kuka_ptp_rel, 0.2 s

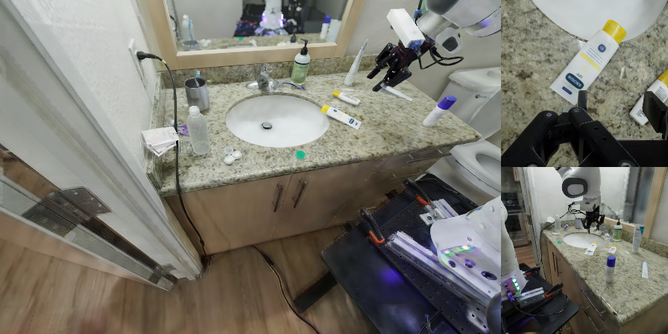R joints -25 -11 9 -147 32 148 74, 484 -112 159, 32 17 -93, 86 -47 21, 58. Camera 148 584 495, 53 -34 -78, -51 -86 3

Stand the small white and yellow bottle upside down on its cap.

PTP_REL {A1 -0.49, A2 4.62, A3 -0.68, A4 2.07, A5 3.69, A6 2.95, A7 2.96}
GRIP(57.8)
